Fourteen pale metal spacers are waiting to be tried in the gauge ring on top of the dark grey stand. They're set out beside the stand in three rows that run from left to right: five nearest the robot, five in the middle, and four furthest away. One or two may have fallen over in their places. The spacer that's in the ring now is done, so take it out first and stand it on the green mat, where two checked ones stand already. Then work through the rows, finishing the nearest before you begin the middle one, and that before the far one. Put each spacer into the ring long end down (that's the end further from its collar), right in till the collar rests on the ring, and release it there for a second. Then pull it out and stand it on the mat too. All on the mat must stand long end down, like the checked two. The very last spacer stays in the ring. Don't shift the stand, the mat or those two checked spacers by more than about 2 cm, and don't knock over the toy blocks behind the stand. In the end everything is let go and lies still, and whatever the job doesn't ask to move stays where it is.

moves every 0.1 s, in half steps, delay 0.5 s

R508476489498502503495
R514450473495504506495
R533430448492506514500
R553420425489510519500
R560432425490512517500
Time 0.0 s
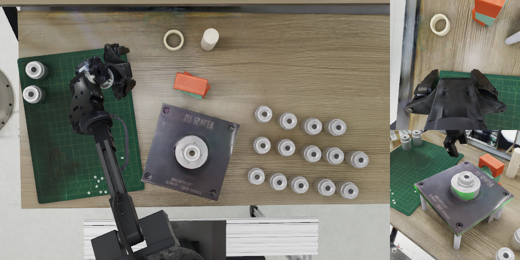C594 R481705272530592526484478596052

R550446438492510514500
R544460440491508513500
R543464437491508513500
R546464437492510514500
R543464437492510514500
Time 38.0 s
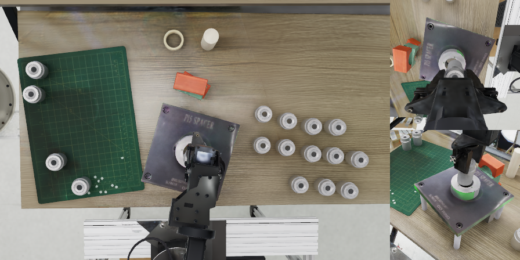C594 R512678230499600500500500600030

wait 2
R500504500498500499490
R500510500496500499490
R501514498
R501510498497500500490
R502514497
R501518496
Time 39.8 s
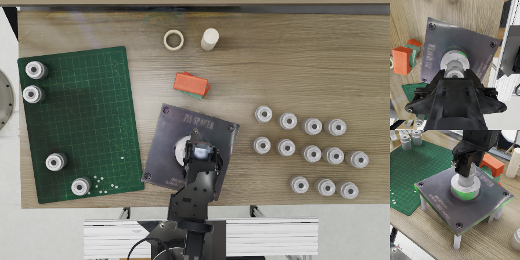C594 R512682232500600501500499600030

R501514496
R500516497
R500514497
R500514497
R500516497
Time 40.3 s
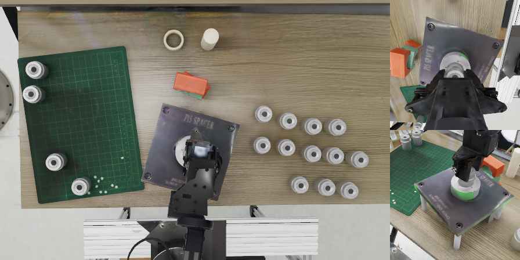C594 R512685232500600501501499600030

R500514497
R500510497
R501506496
R501504498
R500504497
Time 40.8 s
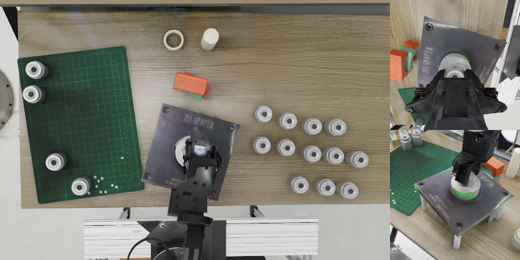C594 R512687232500600501501499600030

R500506497
R500504497
R501504498
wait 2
R500500500498500499516
R500498500498500499516
R499498502497500500514
R500494503
R499494502
R500494500
R500494500
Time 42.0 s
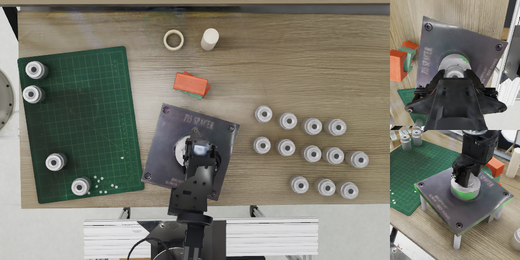C594 R512688232500600500501500600036

R500494500
R501496498
hold
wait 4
R500500500502500501460
R500500500500500500460
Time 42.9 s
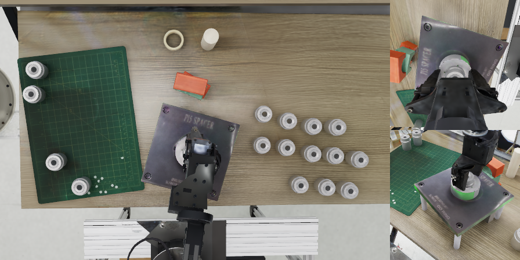C594 R512689232500600499501501600044

R500498500501500498470
R498500499500500500472
R500500500500500500472
R500500500500500500472
R502482504504500501490
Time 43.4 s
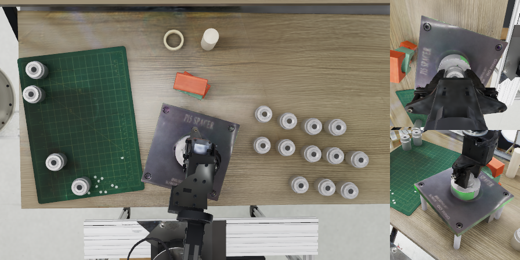C594 R512689232500600499501501600030

R504464508508502499490
R504448505
R501434506
R489440505506500499490
R478450503506498499490
R453478500506496499490
R432500498506494499490
R424514496503490500490
R424518496503490500490
